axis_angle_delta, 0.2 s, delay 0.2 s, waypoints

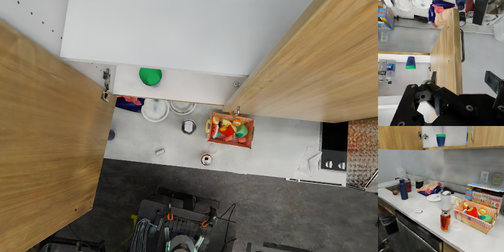R 206 391 675, 83 28 -48, -31 95 0, 88. Camera 584 93 1357, 8 3 -100, 25 -97 -1

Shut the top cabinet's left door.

position: 0.2 0.1 0.2; rotation: 0.02 -1.00 0.01 0.6
